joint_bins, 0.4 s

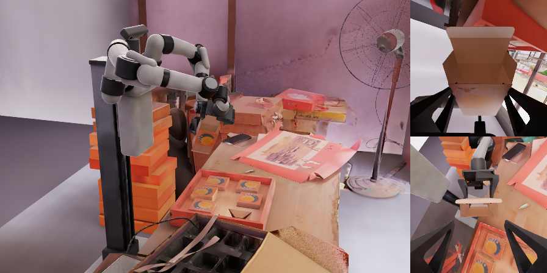R joints -80 51 -75 -93 44 5 -85, 371 -69 282, -47 55 -69, 87 42 -26, 88. L joints -65 57 -109 -113 -118 32 7, 312 -4 189, 38 -90 -22, 87 43 -24, 80. Camera 906 -1661 824, -32 88 -34, 94 34 0

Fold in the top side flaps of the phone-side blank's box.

128 127 126 126 128 129 132 254 121 123 121 131 133 134 128 217
